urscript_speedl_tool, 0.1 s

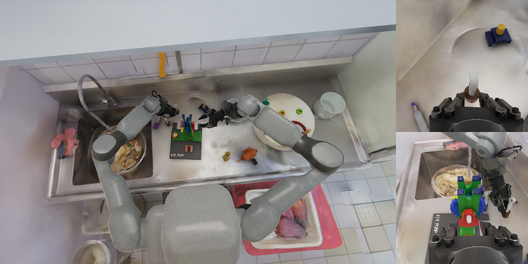R -6 1019 418, -71 70 2, 4 0 100, 42. L -159 1227 584, 39 86 32, 63 0 -78, 27. Camera 1285, -1 94 34, 100 2 0

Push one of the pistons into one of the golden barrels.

speedl(in_tool([0.000, 0.000, 0.000, 0.00, 0.00, 0.00]), a=5) # right
rq_move(131) # right
speedl(in_tool([0.007, -0.014, -0.016, 0.04, -0.01, 0.04]), a=5) # left
rq_move(255) # left
